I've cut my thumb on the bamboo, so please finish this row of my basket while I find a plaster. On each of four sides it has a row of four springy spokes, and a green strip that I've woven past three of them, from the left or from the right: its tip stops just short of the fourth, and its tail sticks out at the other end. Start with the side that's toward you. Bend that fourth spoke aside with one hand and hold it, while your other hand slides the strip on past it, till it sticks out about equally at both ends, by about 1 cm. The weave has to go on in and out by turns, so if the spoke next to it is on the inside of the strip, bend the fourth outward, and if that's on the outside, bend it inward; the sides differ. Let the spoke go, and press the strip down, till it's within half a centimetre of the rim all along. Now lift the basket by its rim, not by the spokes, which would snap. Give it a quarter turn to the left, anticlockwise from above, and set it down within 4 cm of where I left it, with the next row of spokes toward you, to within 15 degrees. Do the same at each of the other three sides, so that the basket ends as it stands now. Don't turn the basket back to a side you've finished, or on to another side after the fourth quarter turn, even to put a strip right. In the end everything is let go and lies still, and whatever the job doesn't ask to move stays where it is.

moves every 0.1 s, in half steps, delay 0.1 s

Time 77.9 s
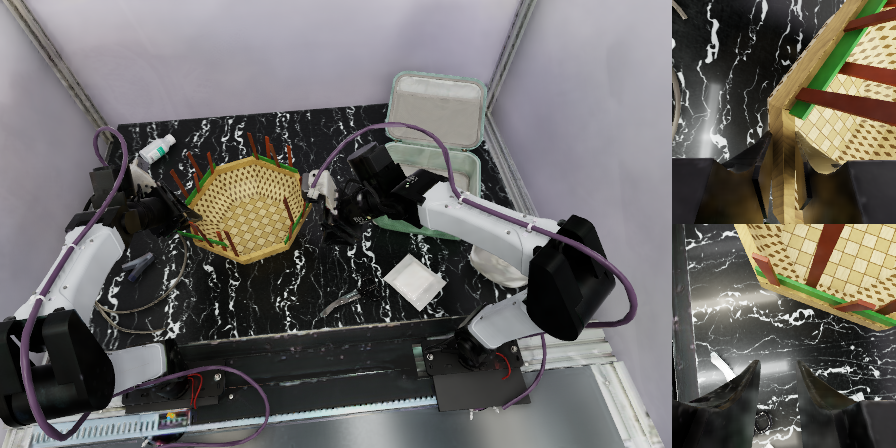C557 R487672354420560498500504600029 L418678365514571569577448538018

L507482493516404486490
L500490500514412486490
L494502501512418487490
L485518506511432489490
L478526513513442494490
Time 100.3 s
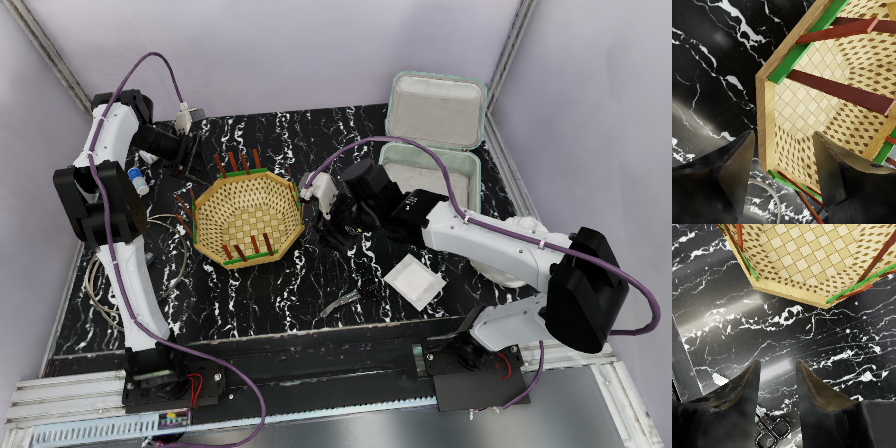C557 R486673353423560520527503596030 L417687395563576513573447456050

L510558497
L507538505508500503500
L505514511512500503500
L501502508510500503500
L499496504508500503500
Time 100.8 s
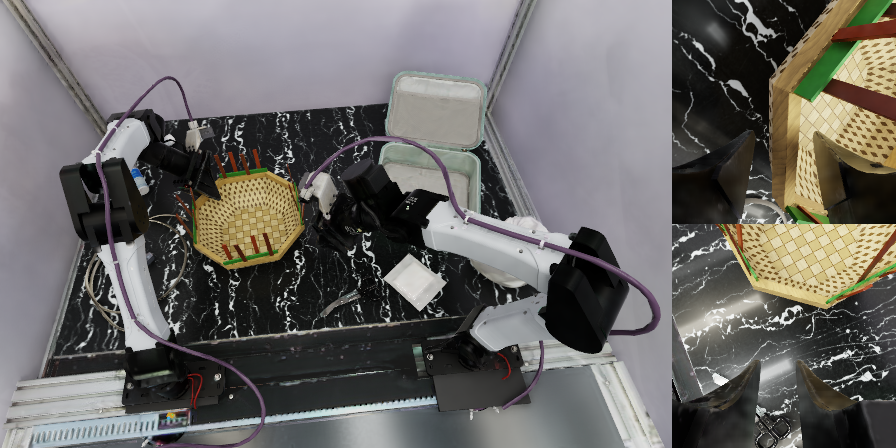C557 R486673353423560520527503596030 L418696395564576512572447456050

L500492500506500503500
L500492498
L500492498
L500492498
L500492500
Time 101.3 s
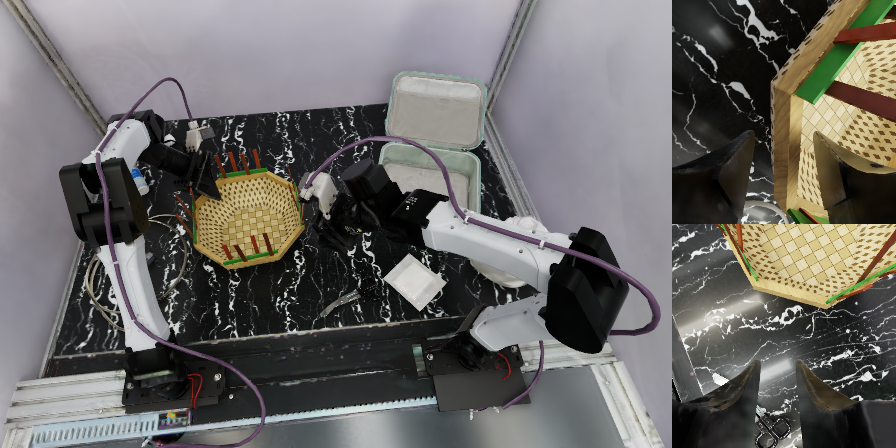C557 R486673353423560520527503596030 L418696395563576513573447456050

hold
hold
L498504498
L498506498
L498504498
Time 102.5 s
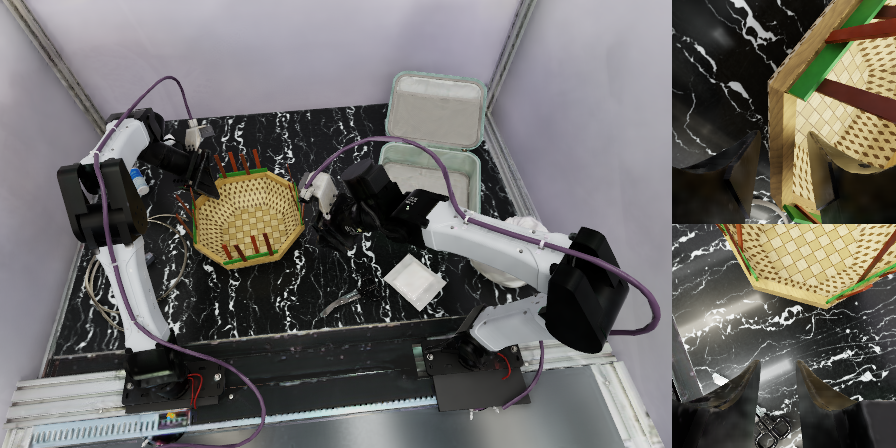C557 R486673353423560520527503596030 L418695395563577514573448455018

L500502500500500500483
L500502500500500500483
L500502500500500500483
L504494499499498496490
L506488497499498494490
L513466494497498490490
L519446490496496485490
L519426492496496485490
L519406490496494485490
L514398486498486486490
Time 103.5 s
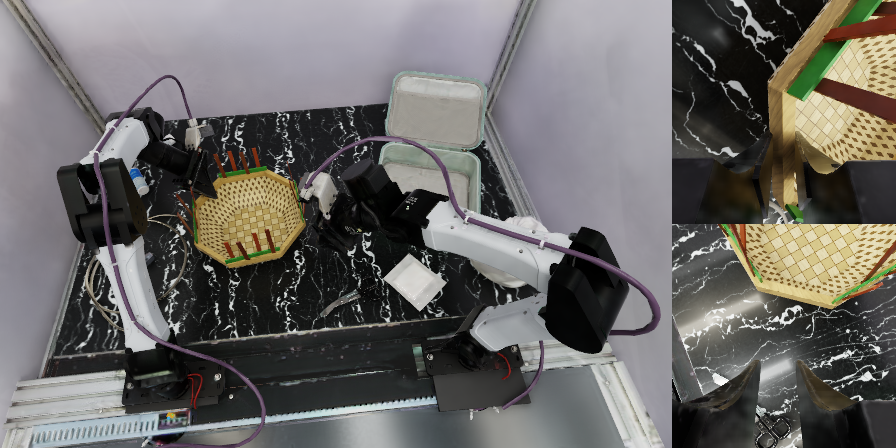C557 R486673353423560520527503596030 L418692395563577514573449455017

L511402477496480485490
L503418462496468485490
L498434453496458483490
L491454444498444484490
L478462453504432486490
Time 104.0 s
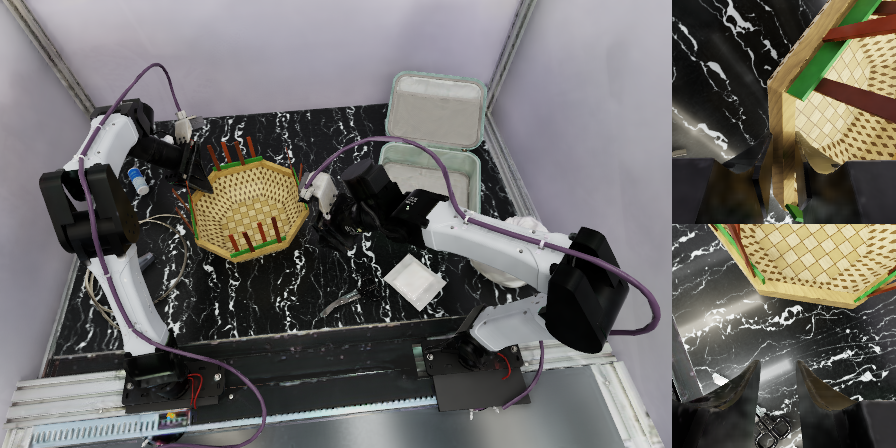C557 R486673353423560520527503596030 L419683387561576522578447468017

L477466461509422491490
L478464469513416494490
L485462474515414494490
L489462478517412492490
L494462483517410492490
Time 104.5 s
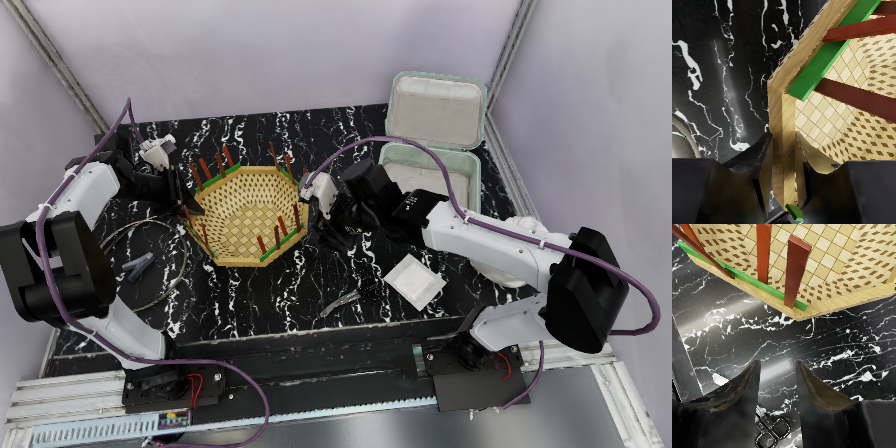C557 R486673353423560520527503596030 L417682372544577546585448506017

L498462486519408492490
L507460491519408492490
L517456492521406491490
L524454499522408489490
L522454505522408487490
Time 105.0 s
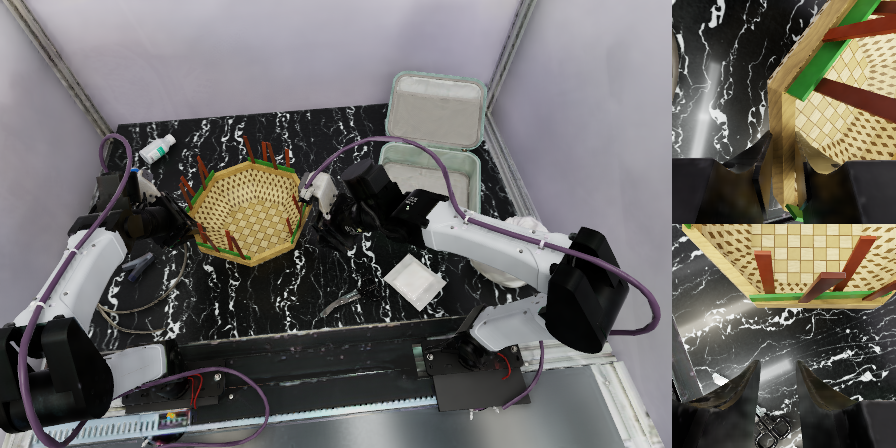C557 R486673353423560520527503596030 L421681360514577563574449545017

L514460516522416487490
L510468519520422486490
L499486522516434488490
L495494526515446490490
L488502531519458492490
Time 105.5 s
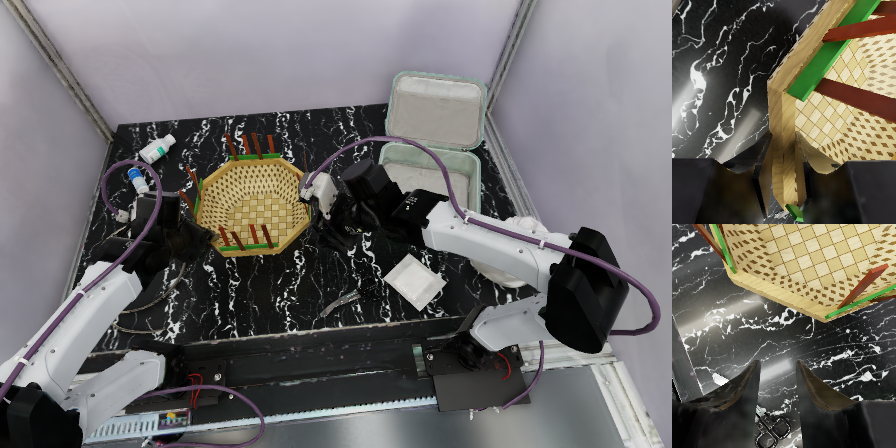C557 R486673353423560520527503596030 L426682356494576565554448566017

L487506537521470495490
L492506543523480495490
L497496552527486495490
L501486557529488496490
L501482557527490495490
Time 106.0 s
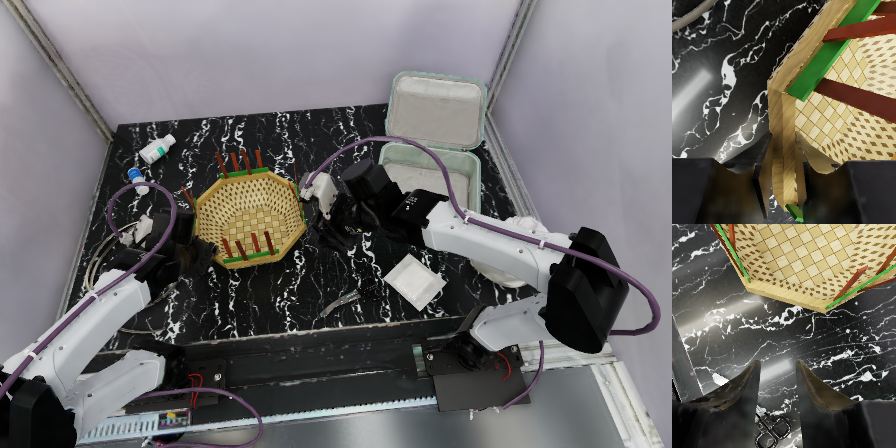C557 R486673353423560520527503596030 L424692353487578561548451573017

L498482546520492499490
L495486536516494500490
L493492525510494503490
L490500515503496504490
L490500513503496506490
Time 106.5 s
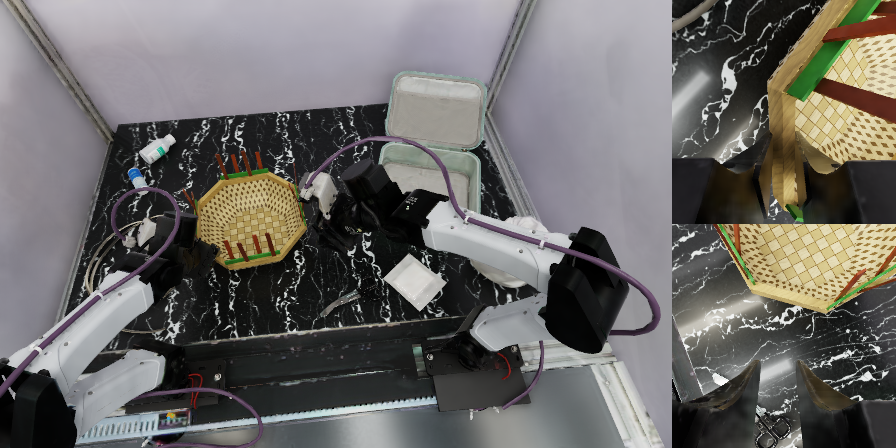C557 R486673353423560520527503596030 L424694353487578561547450573017

L488502513501496506490
L488502513501496506490
L490502513503496506490
L490502513503496506490
L488502513503496506490
L490498513503496504490
L490496513503496504490
L493494511504496502490
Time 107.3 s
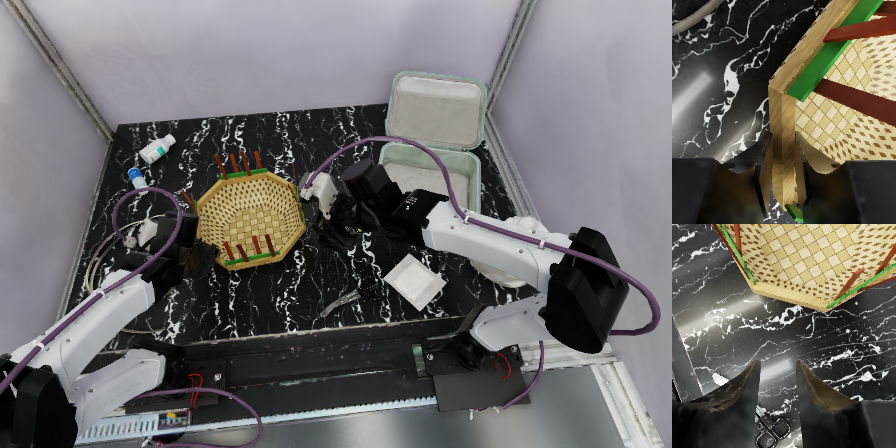C557 R486673353423560520527503596030 L424695353486578561547452574017

L495494509
L497492508
L497492508
L499492506
L499494506
L499494506
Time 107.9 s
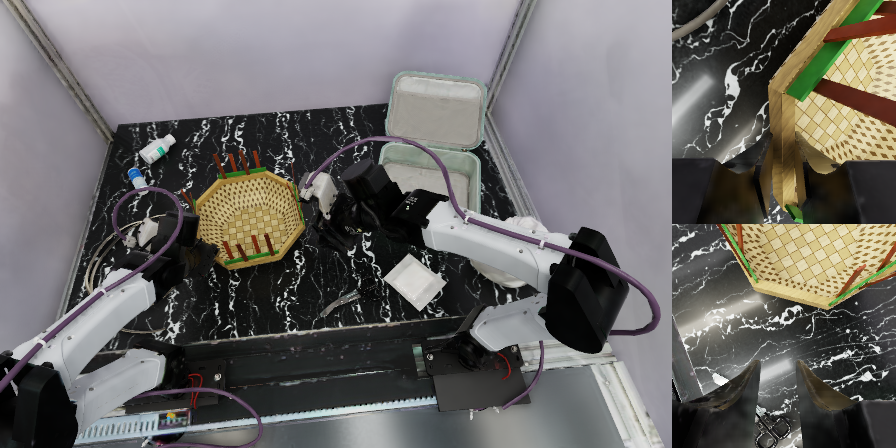C557 R486673353423560520527503596030 L423695354484578561547452574017

L501494506
L501494504
L503494504
L501494504
L503494504
L503494504
L503494504
L501494504
L501494504
L503494504502502498534
L503494504502502498534
L504496502502502498531
L501506490
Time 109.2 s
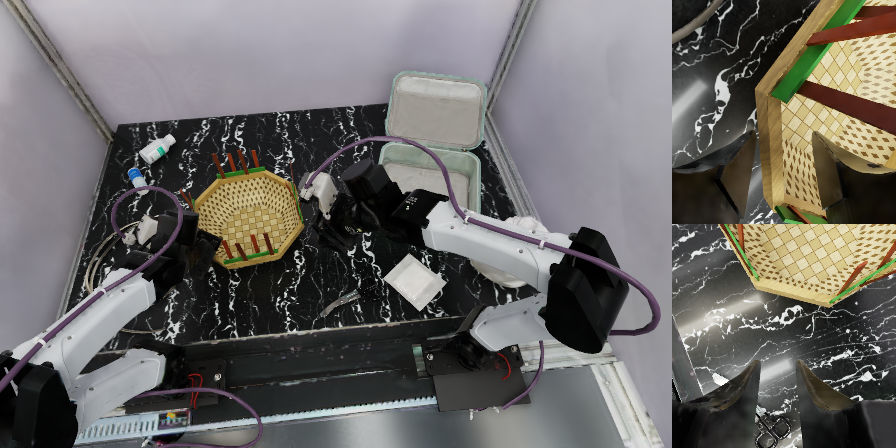C557 R486673353423560520527503596030 L424693357485575565547448571050

L500514482490502501500
L498514482490502501500
L498514482490502503500
L495498477492502501500
L493480477494502501500
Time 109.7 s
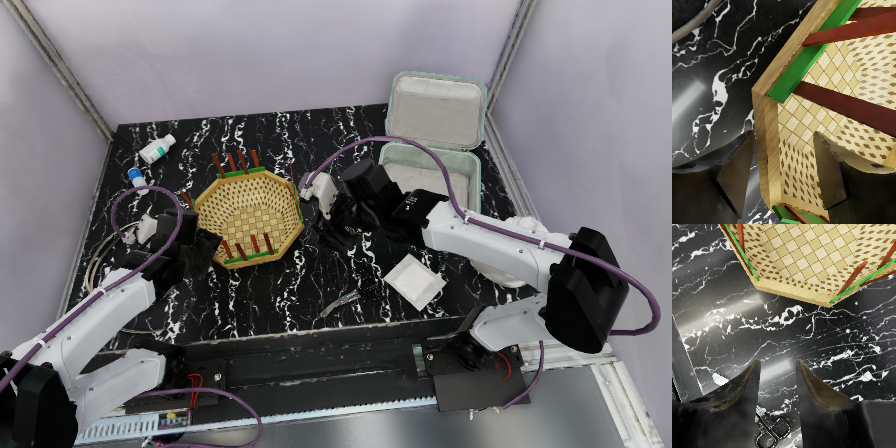C557 R486673353423560520527503596030 L423693355484576563547450572050

L485448474
L480428469
L462436451494502501500
L448454431490504501500
L442478420486506502500
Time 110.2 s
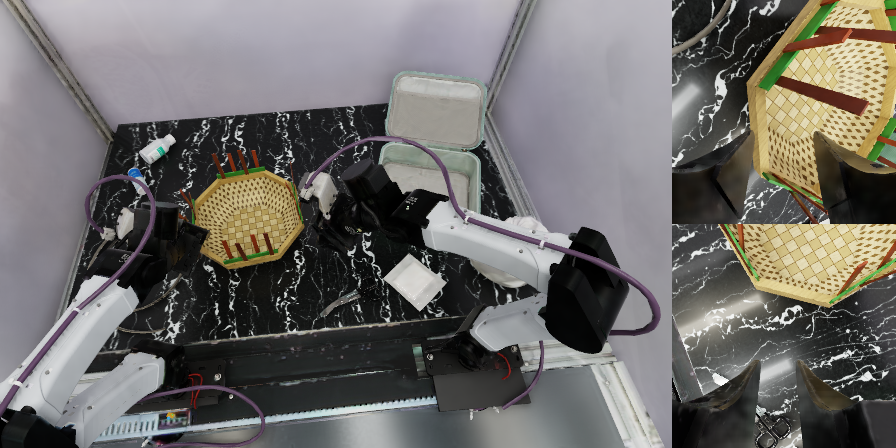C557 R486673353423560520527503596030 L417679351483573566544445571050

L446488419484510502500
L473498440486514500500
L495504461488518498500
L513510479490518499500
L515510492492516499500
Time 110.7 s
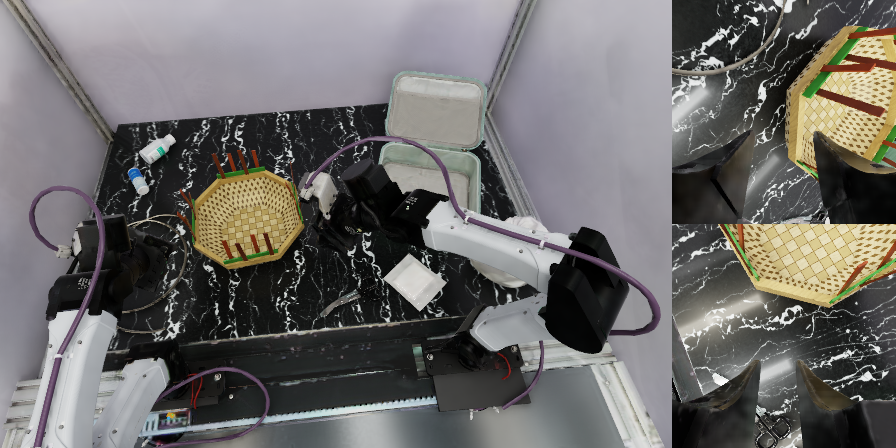C557 R486673353423560520527503596030 L409676341482575563544448574050

L512506498496512499500
L510502501496508499500
L508502501498508498500
L506502503498506498500
L504502502
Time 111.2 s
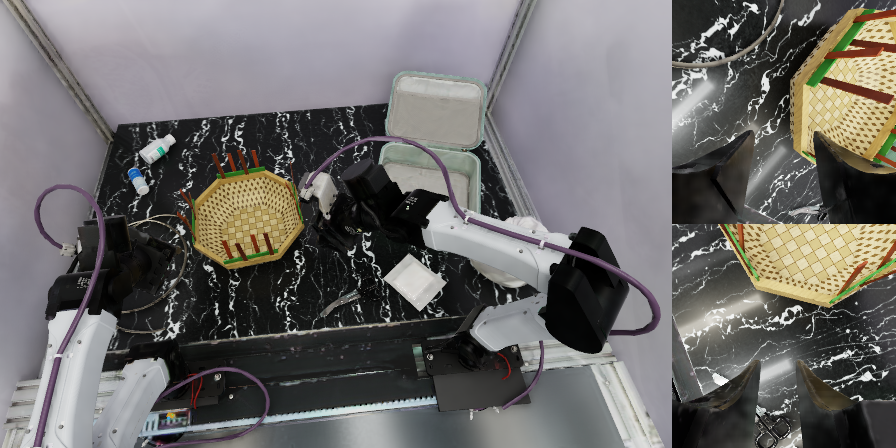C557 R486673353423560520527503596030 L410676341484576563547449573050

hold
hold
hold
hold
hold
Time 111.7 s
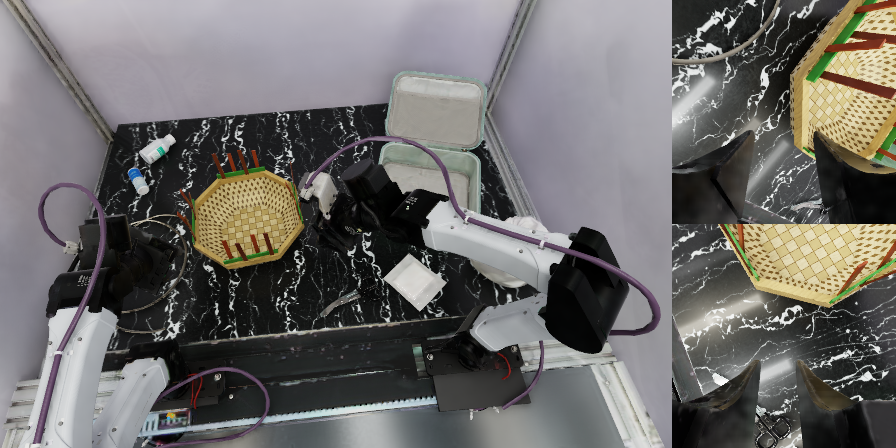C557 R486673353423560520527503596030 L410677341486577562547450572050

hold
hold
hold
hold
hold
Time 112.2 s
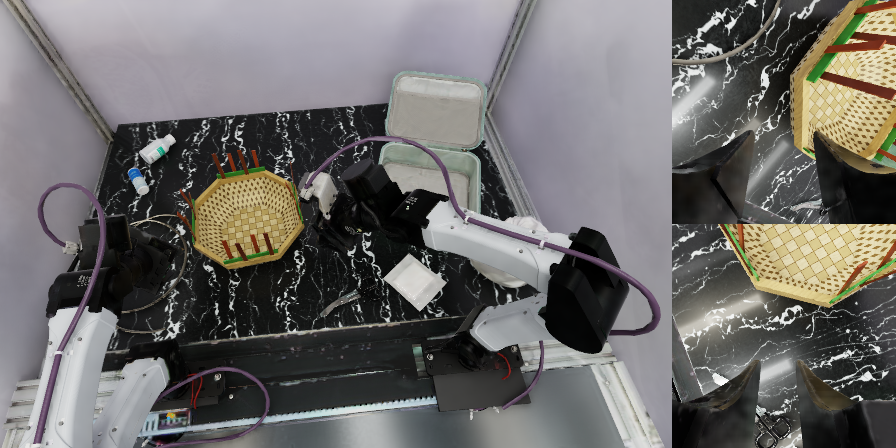C557 R486673353423560520527503596030 L410677341486577562547450573050

hold
hold
hold
hold
hold
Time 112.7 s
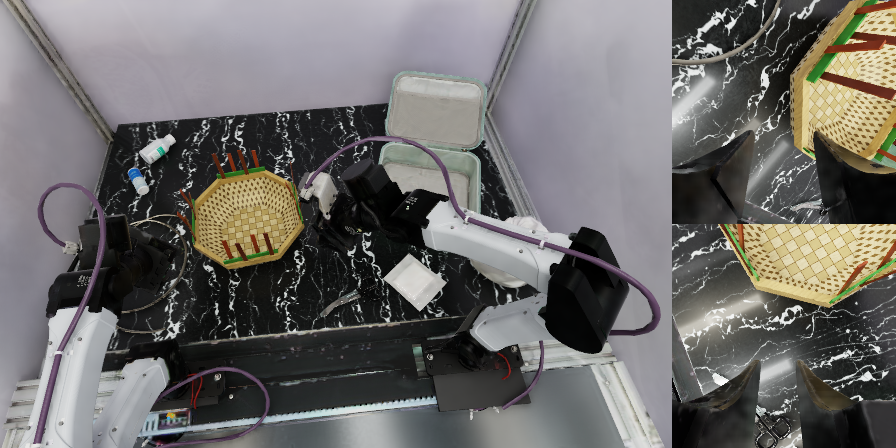C557 R486673353423560520527503596030 L410676341486577562547450572050

done
